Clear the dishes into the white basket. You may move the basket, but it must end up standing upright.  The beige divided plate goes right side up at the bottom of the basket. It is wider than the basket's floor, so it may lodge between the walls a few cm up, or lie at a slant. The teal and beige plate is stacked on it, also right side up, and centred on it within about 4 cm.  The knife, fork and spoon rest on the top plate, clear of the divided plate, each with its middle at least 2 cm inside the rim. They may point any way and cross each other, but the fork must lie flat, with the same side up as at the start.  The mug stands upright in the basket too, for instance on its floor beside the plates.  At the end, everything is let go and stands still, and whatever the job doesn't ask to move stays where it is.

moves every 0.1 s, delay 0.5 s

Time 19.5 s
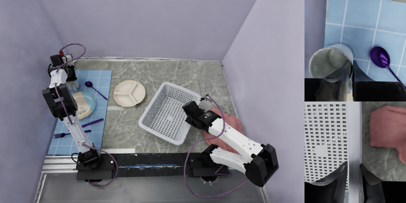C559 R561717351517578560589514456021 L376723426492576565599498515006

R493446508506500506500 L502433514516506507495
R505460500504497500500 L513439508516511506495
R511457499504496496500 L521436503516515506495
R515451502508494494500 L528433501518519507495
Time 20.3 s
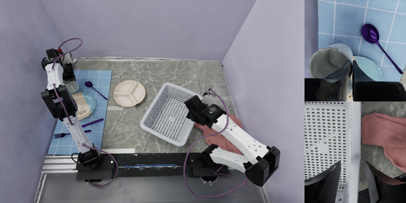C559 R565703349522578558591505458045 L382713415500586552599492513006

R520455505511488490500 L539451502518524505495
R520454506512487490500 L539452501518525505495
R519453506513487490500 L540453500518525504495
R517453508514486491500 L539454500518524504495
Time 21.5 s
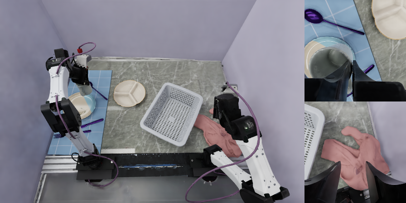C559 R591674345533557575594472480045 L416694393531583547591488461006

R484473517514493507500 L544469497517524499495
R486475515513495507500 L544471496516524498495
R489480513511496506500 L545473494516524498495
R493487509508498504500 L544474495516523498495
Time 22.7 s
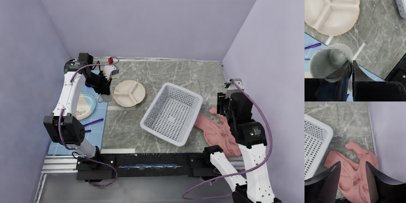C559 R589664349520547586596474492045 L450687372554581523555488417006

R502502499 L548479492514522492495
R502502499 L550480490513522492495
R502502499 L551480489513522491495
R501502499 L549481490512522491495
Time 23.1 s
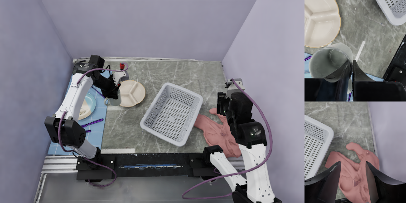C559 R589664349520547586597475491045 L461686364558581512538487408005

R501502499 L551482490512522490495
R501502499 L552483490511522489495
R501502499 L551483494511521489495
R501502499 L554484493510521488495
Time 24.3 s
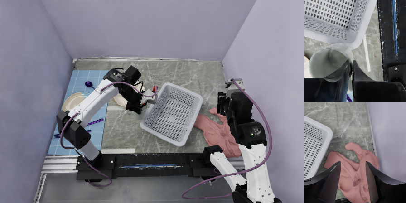C559 R589664349521546586596475490045 L492688342556580479483486403005

L554487490506519486495
L551488490505518486495
L551486491505517485495
L544485494505514485495
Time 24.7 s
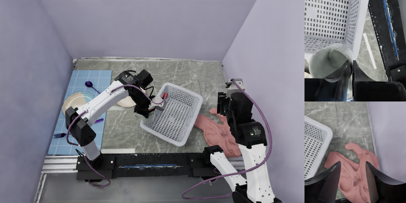C559 R589664349521546586596475490045 L501689337552580470467487407005

L540486495504512486495
L538484496504511486495
L539484496504511485495
L538486496504511485495
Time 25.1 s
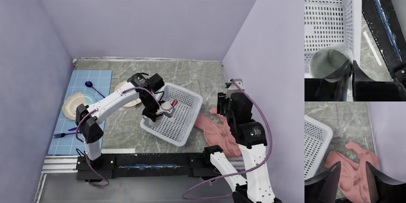C559 R589664349521547586596475490045 L510691332547580462453487413005

L535486495503510486495
L534485497503509486495
L535484497503509486495
L534485497503509486495
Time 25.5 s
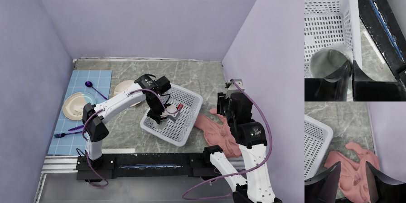C559 R589664349521547586596475490045 L515692330544580459446487417005

L533485497503508486495
L530485498503507486495
L528484499503506486495
L527484500503505485495
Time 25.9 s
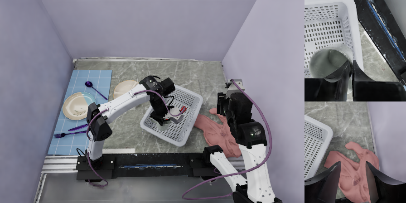C559 R589664349521547586596475490045 L518692328542580456442487420005

L527484501503505485495
L527484501503505485495
L527484501503505485495
L526485501503504486495
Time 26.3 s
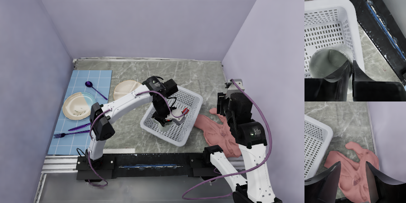C559 R589664349521547586596475490045 L520693327540580455439486422005

L522488503503503489495
L515494503502502493495
L508498504501501496495
L502501503
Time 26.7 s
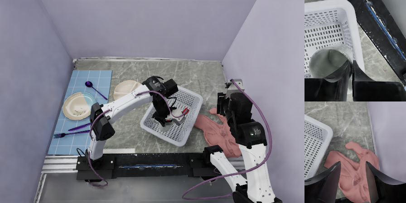C559 R589664349521547586596475490045 L520692327541579454439487422005

L499502502
L498502501
L497502501
L497502501
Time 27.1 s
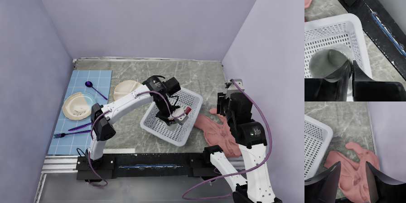C559 R589664349521547586596475490045 L527689327548575454434496425005

L497502501
L497502501
L497502501
L497502501
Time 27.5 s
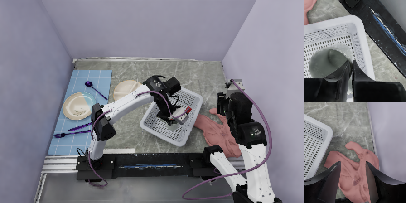C559 R589664349521547586596475490045 L528689327549574454434497425005

L498501500
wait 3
L499515500
L499530499
L500535499
L503530501503499497495
L508523504505499492495
L509516505506499491495
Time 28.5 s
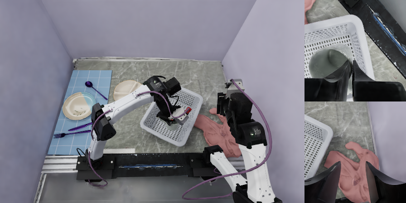C559 R589664349521547586596475490045 L527689327548575454434497425005

L509517504505499492495
L509515504505499493495
L508513504504499494495
L508509503504499494495
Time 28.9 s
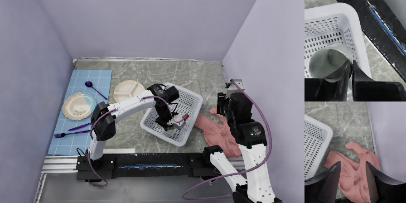C559 R589664349521547586596475490045 L525705325542576450435488425005

L507506503504499495495
L507505503503499496495
L506503502503499496495
L506499502503499497495
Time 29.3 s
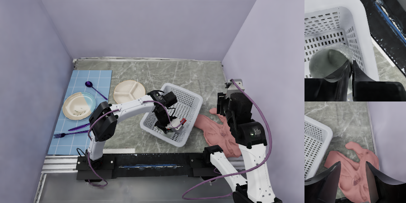C559 R589664349521547586596475490045 L525716326544575452434491425005

L504500501502499497495
L504500501502499498495
L504502501
L503503501
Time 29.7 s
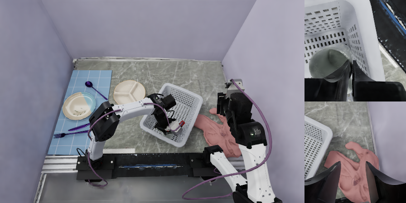C559 R589664349521547586596475490045 L525721326546575453434493425005

L504503501
L502503500
L501502500
L500502500
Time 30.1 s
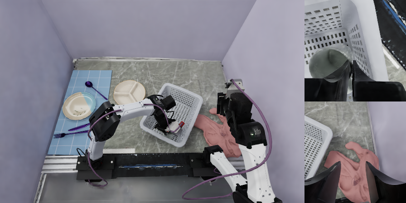C559 R589664349521547586596475490045 L526723326547575453434494425005

hold
hold
hold
hold
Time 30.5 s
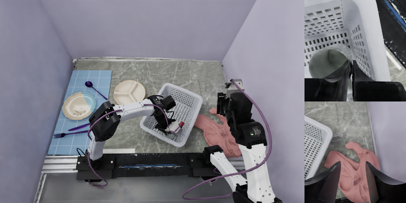C559 R589664349521547586596475490045 L527723326548574454434496425005

hold
hold
hold
L499502499
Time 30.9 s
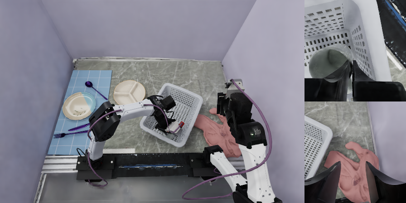C559 R589664349521547586596475490045 L527723327548574454434497425005

L499502499
hold
hold
hold
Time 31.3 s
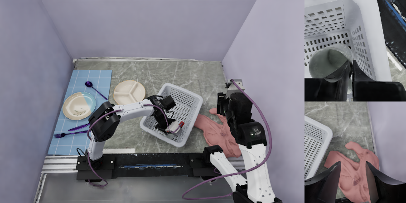C559 R589664349521547586596475490045 L527723327549574454434497425005

hold
hold
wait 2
L499501500500500501514
L499501500500500500513
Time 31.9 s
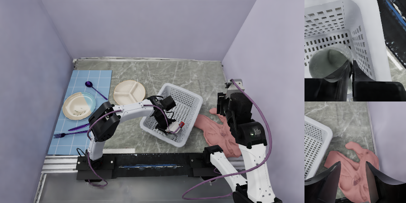C559 R589664349521547586596475490045 L527723327549575455434497425005

L499501500500500500511
hold
L502497502
L502497502
L502497502
L502497502
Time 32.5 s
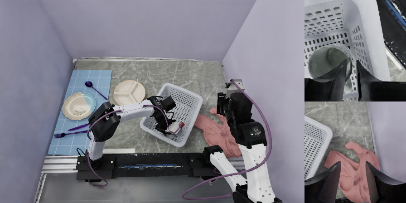C559 R589664349521547586596475490045 L526724326548575455434496425017

L501484502
L501471503
L498453505
L496439507
L476439517504497497500
L458444525508494496500
L446460530511492496500
L447474531513492496500
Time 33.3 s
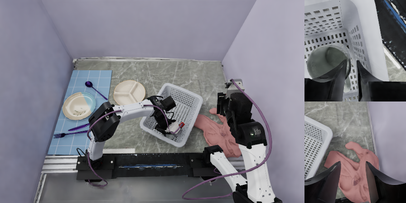C559 R589664349521547586596475490045 L527722326548575454434496425017

L452489526512494498500
L466499519509497499500
L469502522510496499500
L467500525512495497500
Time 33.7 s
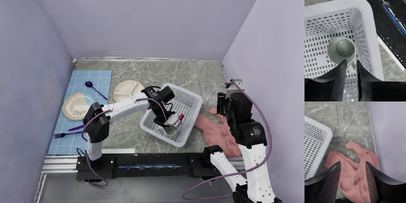C559 R589664349521547586596475490045 L523704331553575460437503422017

L462498531514494496500
L470495527513495496500
L472495528514495496500
L470500528514495496500
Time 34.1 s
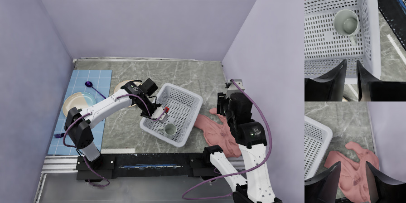C559 R589664349521547586596475490045 L510698338559576473444514418017

L464504530515494497500
L470502528513495497500
L472503528515495497500
L472507529515495497500
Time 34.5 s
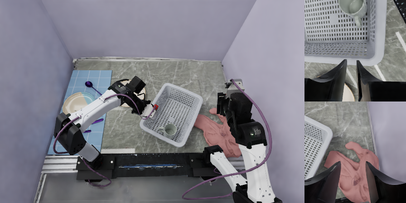C559 R589664349521547586596475490045 L499698345563576485452524416017

L465512530515494497500
L471508528514495498500
L474510528514496498500
L476515527515496497500
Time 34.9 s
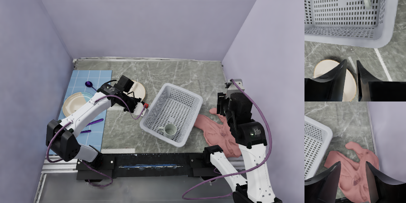C559 R589664349521547586596475490045 L489698352566575498459534415017

L471522528515495497500
L476516525513496498500
L480514526514497497500
L482516526514498497500
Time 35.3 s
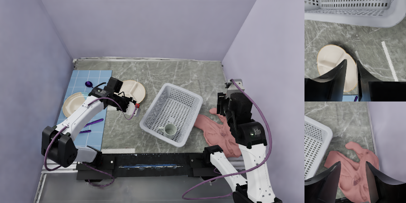C559 R589664349521547586596475490046 L479702359567574511466543416017

L478524525514497497500
L482519522512498497500
L488515521512499496500
L492513519510500496500
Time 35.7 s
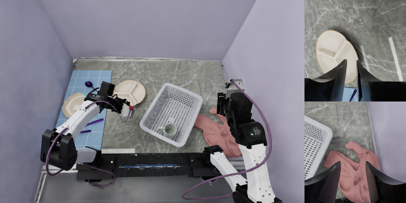C559 R589664349521547586596475490046 L470709364566572523472551418017

L492516516508500497500
L492516513506500497500
L495513511506501497500
L496511509505501497500
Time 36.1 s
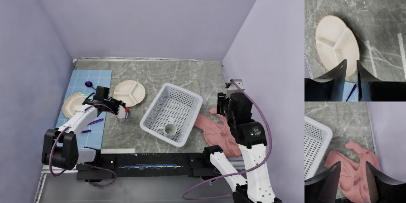C559 R589664349521547586596475490046 L463717369564569533477558422017

L497510508504502498500
L497510507504501498500
L497510506503501498500
L497511505503501498500
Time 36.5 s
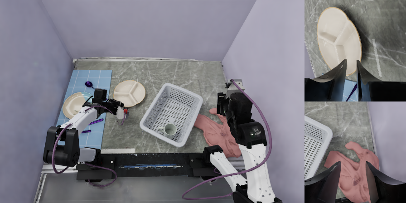C559 R589664349521547586596475490046 L460721373564566539480563425017

L497509504502501498500
L499507503501502498500
L500505502501502498500
L501504501500502498500
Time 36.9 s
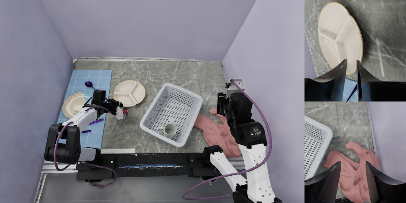C559 R589664349521547586596475490046 L458723375564565542480566428017

L501504500
L501505500
L501504500
L501504499
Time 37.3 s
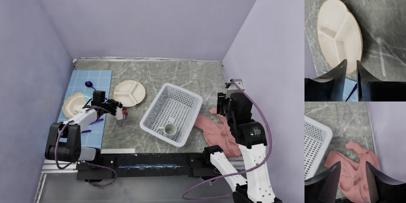C559 R589664349521547586596475490046 L457725376563564544481568429017

hold
hold
hold
hold
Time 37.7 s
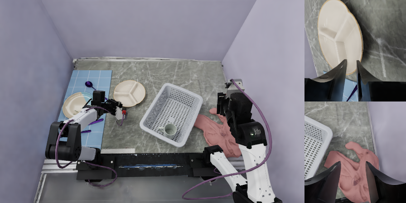C559 R589664349521547586596475490046 L457725376564563543481568429017

hold
L499503499500500500510
L499505498500500500510
L500508497500500500508
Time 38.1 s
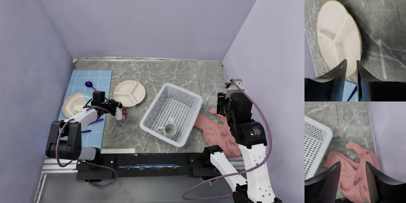C559 R589664349521547586596475490046 L458726376565562543481568429017

L500507497
L501507498
L501506498
L501507498
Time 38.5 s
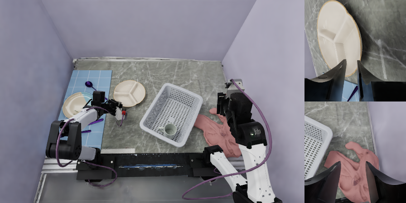C559 R589664349521547586596475490046 L458726376565562543481568429023

L501506498
L502506500
L502506502
L502507502
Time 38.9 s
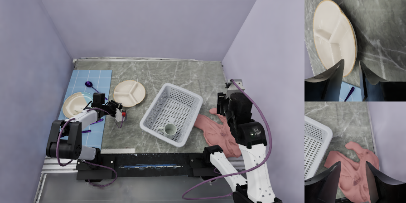C559 R589664349521547586596475490046 L457729374565563542481568429027

L501506502
L502504504
L502504506
L503505508
